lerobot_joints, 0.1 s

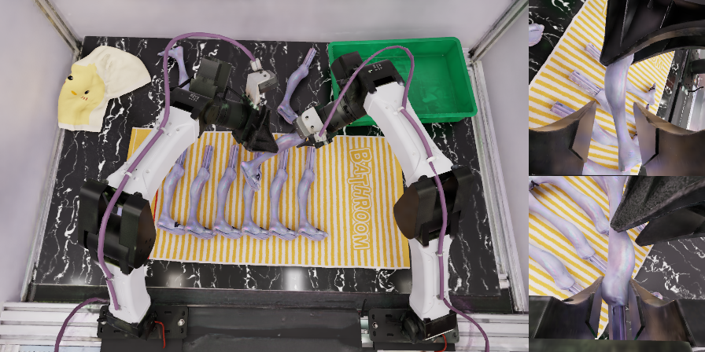R joints 19 136 128 -83 -55 -112, 404 -36 135, -28 77 -57, 81 51 29, 30. L joints -21 119 99 -39 52 11, 392 26 148, 2 -85 -52, -73 -37 57, 49. Camera 63 40 911, 31 0 -95, 1 -100 1
{"right_j1.pos": 19.0, "right_j2.pos": 135.7, "right_j3.pos": 127.9, "right_j4.pos": -82.9, "right_j5.pos": -55.0, "right_j6.pos": -111.7, "right_grip.pos": 35, "left_j1.pos": -20.5, "left_j2.pos": 119.4, "left_j3.pos": 99.2, "left_j4.pos": -38.9, "left_j5.pos": 52.3, "left_j6.pos": 10.7, "left_grip.pos": 57}

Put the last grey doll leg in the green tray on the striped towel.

{"right_j1.pos": 18.9, "right_j2.pos": 136.1, "right_j3.pos": 128.2, "right_j4.pos": -83.1, "right_j5.pos": -54.6, "right_j6.pos": -111.5, "right_grip.pos": 0, "left_j1.pos": -23.8, "left_j2.pos": 118.8, "left_j3.pos": 93.4, "left_j4.pos": -27.4, "left_j5.pos": 49.5, "left_j6.pos": 5.5, "left_grip.pos": 58}
